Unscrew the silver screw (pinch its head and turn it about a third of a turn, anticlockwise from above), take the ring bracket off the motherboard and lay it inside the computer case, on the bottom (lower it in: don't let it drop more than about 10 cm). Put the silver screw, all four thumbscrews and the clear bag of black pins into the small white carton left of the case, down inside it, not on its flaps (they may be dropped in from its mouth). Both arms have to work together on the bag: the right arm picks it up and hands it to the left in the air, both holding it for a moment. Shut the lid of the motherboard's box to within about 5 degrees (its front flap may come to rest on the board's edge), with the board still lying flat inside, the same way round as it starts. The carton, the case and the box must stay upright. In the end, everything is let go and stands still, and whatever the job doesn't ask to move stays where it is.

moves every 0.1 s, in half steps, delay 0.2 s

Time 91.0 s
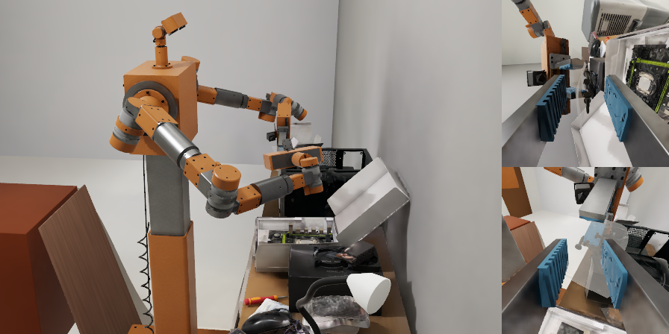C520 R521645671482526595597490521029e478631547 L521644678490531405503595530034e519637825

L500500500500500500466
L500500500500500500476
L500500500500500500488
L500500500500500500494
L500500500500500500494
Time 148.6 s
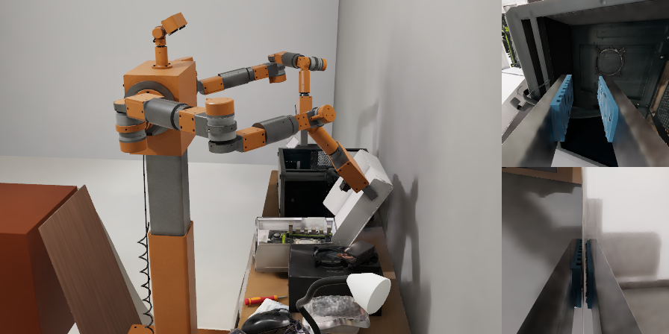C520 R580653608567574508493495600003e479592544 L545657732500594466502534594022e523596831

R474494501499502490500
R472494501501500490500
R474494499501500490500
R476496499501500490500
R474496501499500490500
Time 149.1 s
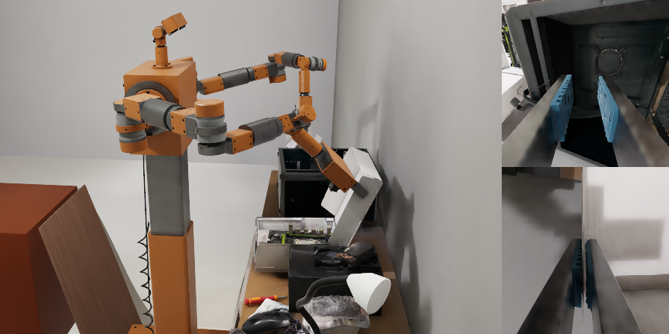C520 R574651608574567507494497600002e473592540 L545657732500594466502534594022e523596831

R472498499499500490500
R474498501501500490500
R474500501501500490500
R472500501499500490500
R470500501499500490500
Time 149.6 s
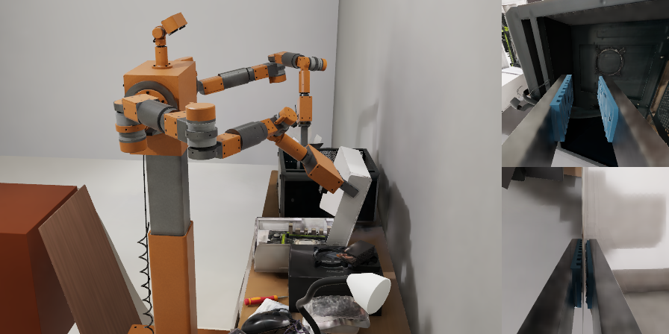C520 R567651608580559507493498600002e469593536 L545657732500594466502534594022e523596831

R474500501501500490500
R474502501501500490500
R472504501501500490500
R472504501501500490500
R474506501499500490500
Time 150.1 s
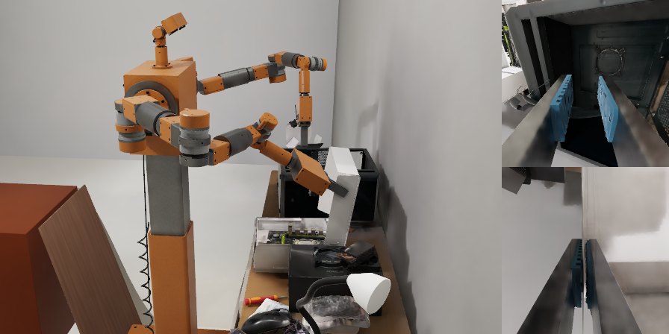C520 R560651608586551506493500600002e465596533 L545657732500594466502534594022e523596831

R474506503499500490500
R472508503501500490500
R472508501501500490500
R474508501501500492500
R474510501501500490500
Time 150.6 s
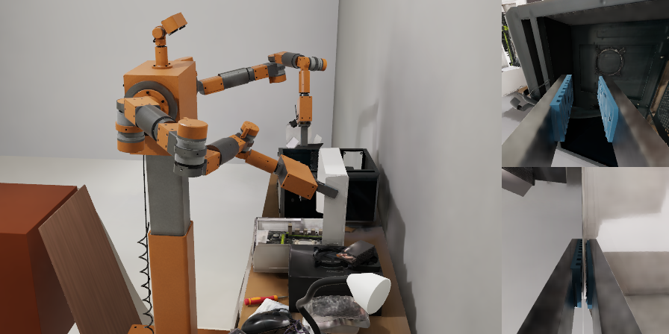C520 R553651608591542506493501600002e462602531 L545657732500594466502534594022e523596831

R474510501501500490500
R472512503501500490500
R474512501499500490500
R474514503499500492500
R474514503501500492500
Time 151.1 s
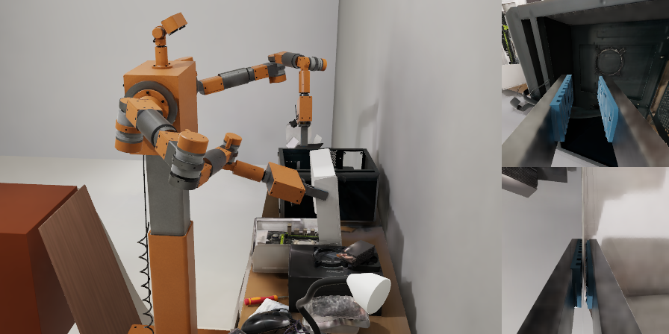C520 R547653608595532505494503600002e460608530 L545657732500594466502534594022e523596831

R472516503501500490500
R474516501501500492500
R480514502501500494528e502512502
R486510502502500496528e506504503
R486512503501504494540
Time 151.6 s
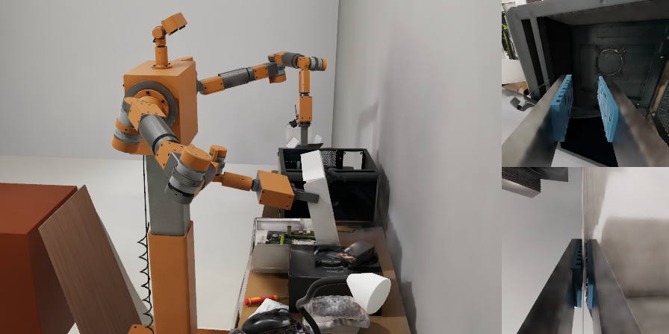C520 R541656608597523505494504600011e459616530 L545657732500594466502534594022e523596831

R484514500503510492537
R476522505506508495524
R474520505506504499512
R474520503504504500500
R476518501504504500500
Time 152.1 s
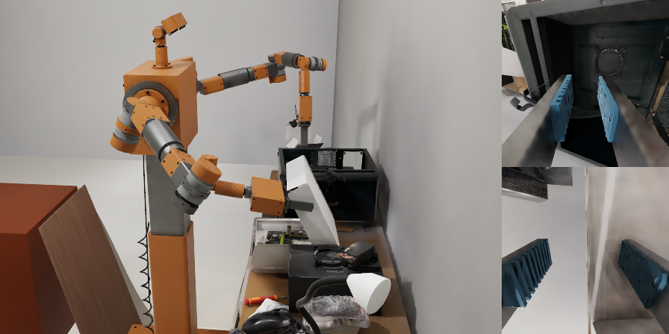C520 R536659608598518500499502600060e462622533 L545657732500594466502534594022e523596831

R474520503504504500500e513520513
R480514502e515512512
R481514506
R478516502
R476518501
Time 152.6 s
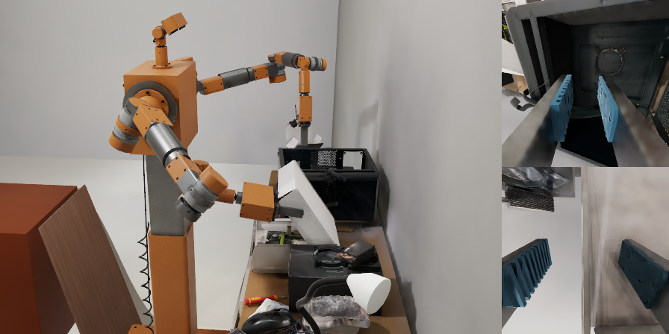C520 R531663608599517497502501600060e463628535 L545657732500594466502534594022e523596831

R476518501
R482514500
R482516502e509508509
R480518502e511510511
R476520505
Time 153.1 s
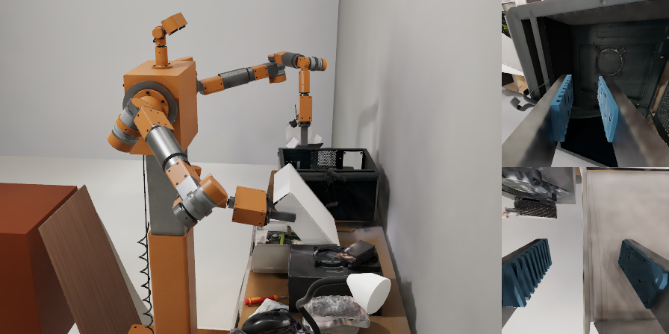C520 R525667608598518497503501600060e462632536 L545657732500594466502534594022e523596831

R476518501
R482516500
R484516502
R482518502e507516509
R478522500e507516511
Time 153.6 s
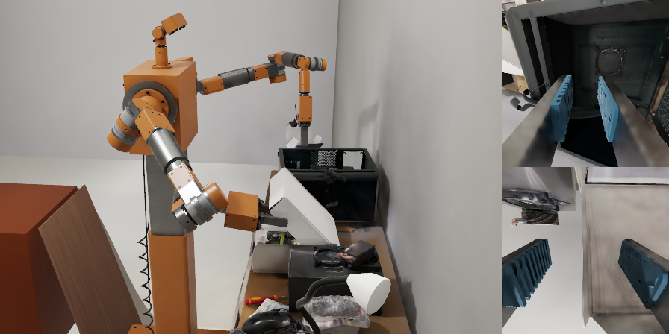C520 R520670609599517498502501600060e462635537 L545657732500594466502534594022e523596831

R478520502
R480518502
R482520502
R482524502
R482524502
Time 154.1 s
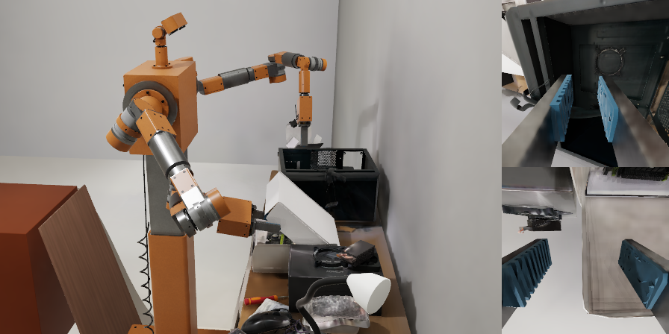C520 R515675609598517498502501600060e462639539 L545657732500594466502534594022e523596831

R480524500
R484518500
R486520502e507512511
R486524502e509514513
R486524502
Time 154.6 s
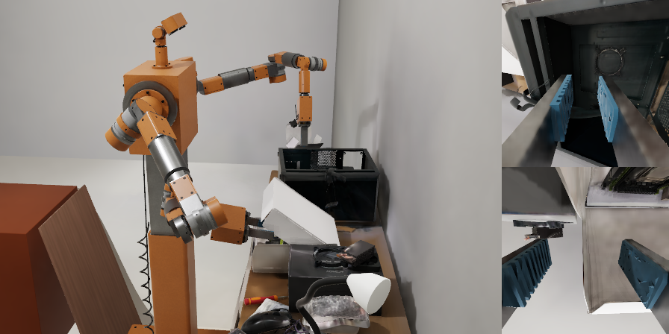C520 R511681609598518497503501600060e460644540 L545657732500594466502534594022e523596831

R490520501
R490520501
R488524501
R488528501
R490520501
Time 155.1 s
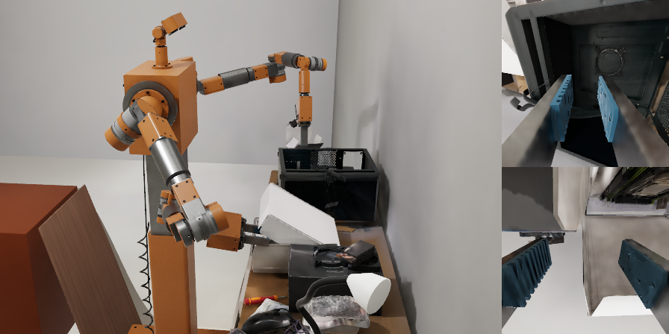C520 R508687609598517498502501600060e460647542 L545657732500594466502534594022e523596831

R492520501
R494526501
R494528501
R494528501
R496520500
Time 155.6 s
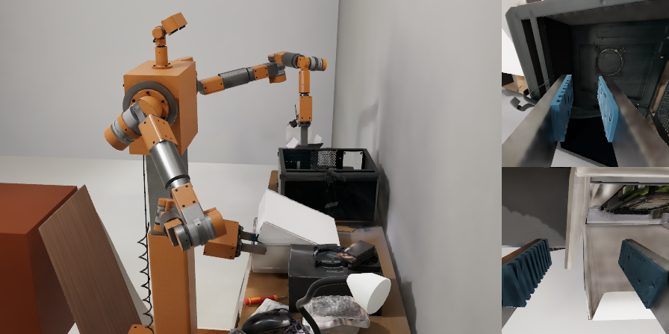C520 R506693609598517497503501600060e459651543 L545657732500594466502534594022e523596831

R486506500
R476498501
R474498501e499512506
R482500502e503508506
R486498503
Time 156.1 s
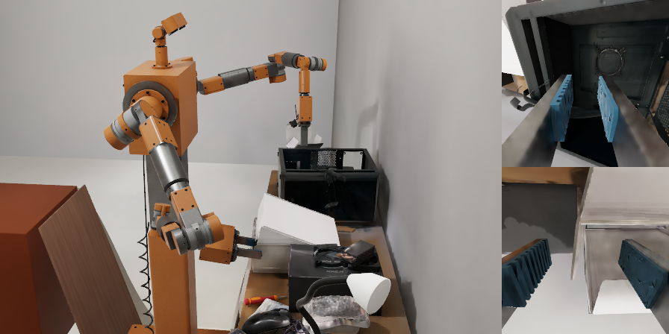C520 R502695609598517497503501600060e457654544 L545657732500594466502534594022e523596831

R484494500
R482494500
R484496502
R486498502
R490498499
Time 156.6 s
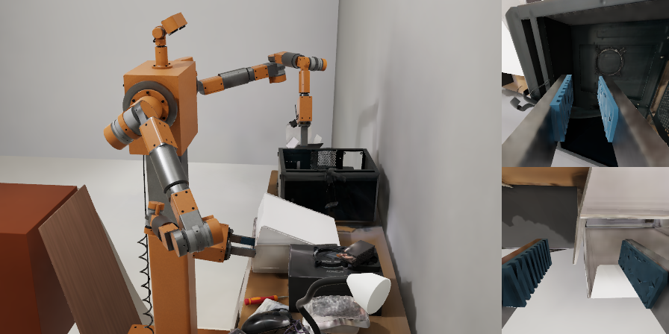C520 R498694609598517497502501600060e457655545 L545657732500594466502534594022e523596831

R490488501
R490478501
R490474501
R490474501
R494486501
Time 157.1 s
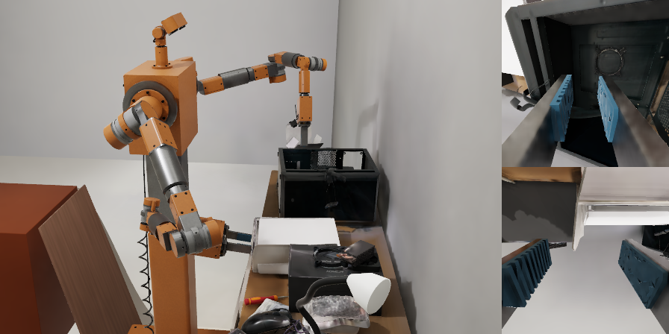C520 R495690610598517498502501600060e456656545 L545657732500594466502534594022e523596831

hold
hold
hold
hold
hold
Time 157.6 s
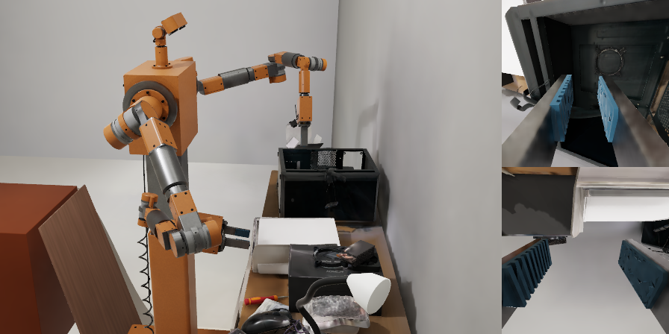C520 R495688610598517498502500600060e456655544 L545657732500594466502534594022e523596831

hold
hold
hold
hold
hold
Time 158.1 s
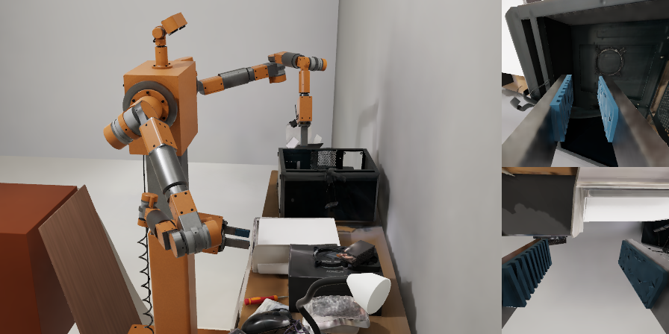C520 R495688610598517498502500600060e456655544 L545657732500594466502534594022e523596831

hold
hold
hold
hold
hold
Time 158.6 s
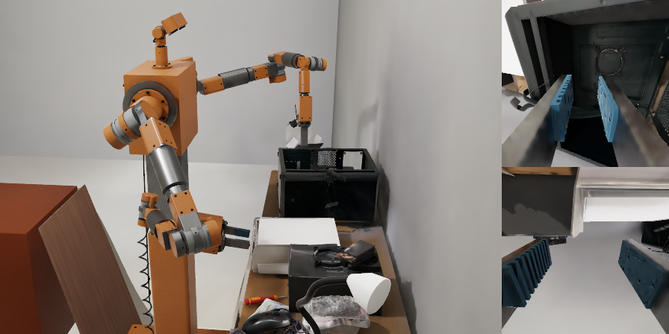C520 R495688610598517498502500600060e456655544 L545657732500594466502534594022e523596831

done
